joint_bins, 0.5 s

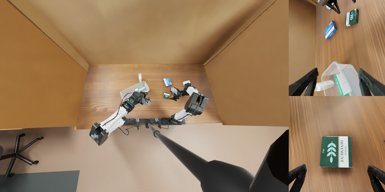R joints -24 103 58 -52 -38 -101, 283 -266 57, 15 61 -78, 96 -27 -2, 92. L joints -40 58 33 -7 12 70, 233 14 182, 51 -68 -53, -65 9 -75, 62. Camera -19 43 922, 32 -1 -95, -1 -100 0

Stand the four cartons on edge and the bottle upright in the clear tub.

126 130 128 129 127 127 255 129 128 128 129 129 128 170
